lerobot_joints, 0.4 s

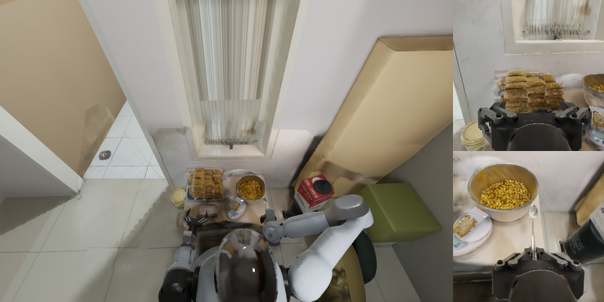R joints 29 39 -109 133 115 17 69, 383 -210 138, 58 -10 -81, -3 -99 10, 8. L joints 105 -79 -33 -128 -9 14 4, 417 209 184, 95 -13 -29, -14 -99 -2, 102. Camera -66 34 1312, 64 -1 -77, -3 -100 -2
{"right_j1.pos": 29.2, "right_j2.pos": 39.0, "right_j3.pos": -108.7, "right_j4.pos": 133.3, "right_j5.pos": 115.1, "right_j6.pos": 17.2, "right_j7.pos": 69.4, "right_grip.pos": 8, "left_j1.pos": 104.5, "left_j2.pos": -78.8, "left_j3.pos": -33.4, "left_j4.pos": -127.8, "left_j5.pos": -8.8, "left_j6.pos": 14.2, "left_j7.pos": 4.0, "left_grip.pos": 100}

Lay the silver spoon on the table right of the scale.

{"right_j1.pos": 18.9, "right_j2.pos": 43.6, "right_j3.pos": -109.8, "right_j4.pos": 127.0, "right_j5.pos": 109.0, "right_j6.pos": 28.1, "right_j7.pos": 69.7, "right_grip.pos": 0, "left_j1.pos": 104.5, "left_j2.pos": -78.8, "left_j3.pos": -33.4, "left_j4.pos": -127.8, "left_j5.pos": -8.8, "left_j6.pos": 14.2, "left_j7.pos": 4.0, "left_grip.pos": 100}
